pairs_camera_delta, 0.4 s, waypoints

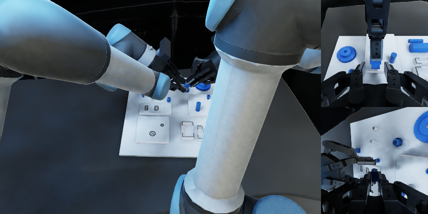R 112 -90 915, -67 49 56, 74 47 48, 11. L 76 -81 929, 74 48 48, -3 73 -68, 36. Camera 723, 0 -68 -73

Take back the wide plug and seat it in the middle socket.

R: position x=+0 y=+0 z=+0 grip=-11 | L: position x=-19 y=-12 z=-13 rotation rx=+0.1 ry=+0.0 rz=+0.0 grip=-1
